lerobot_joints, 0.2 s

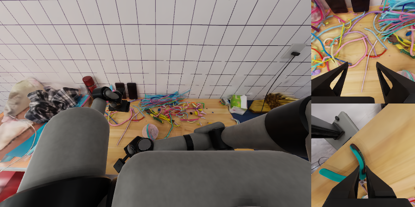R joints -24 3 -93 -99 -58 46 -81, 235 172 22, -8 5 -100, 64 76 -1, 16. L joints 0 30 10 -122 51 89 20, 501 281 133, 41 -3 -91, -9 -100 -1, 74. Torso joints 665. Base. Camera 63 60 631, 70 0 -71, 0 -100 -1
{"right_j1.pos": -24.0, "right_j2.pos": 3.1, "right_j3.pos": -92.7, "right_j4.pos": -98.8, "right_j5.pos": -57.8, "right_j6.pos": 45.9, "right_j7.pos": -80.6, "right_grip.pos": 18, "left_j1.pos": 0.3, "left_j2.pos": 29.5, "left_j3.pos": 9.6, "left_j4.pos": -122.0, "left_j5.pos": 51.0, "left_j6.pos": 89.4, "left_j7.pos": 19.5, "left_grip.pos": 82, "t1.pos": 664.6, "forward.pos": 0.0, "left.pos": 0.0, "turn_left.pos": 0.0}

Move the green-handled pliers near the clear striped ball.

{"right_j1.pos": -24.1, "right_j2.pos": 2.8, "right_j3.pos": -92.7, "right_j4.pos": -97.8, "right_j5.pos": -57.6, "right_j6.pos": 45.9, "right_j7.pos": -79.8, "right_grip.pos": 0, "left_j1.pos": 0.3, "left_j2.pos": 29.5, "left_j3.pos": 9.6, "left_j4.pos": -122.0, "left_j5.pos": 51.0, "left_j6.pos": 89.4, "left_j7.pos": 19.5, "left_grip.pos": 83, "t1.pos": 664.6, "forward.pos": 0.0, "left.pos": 0.0, "turn_left.pos": 0.0}
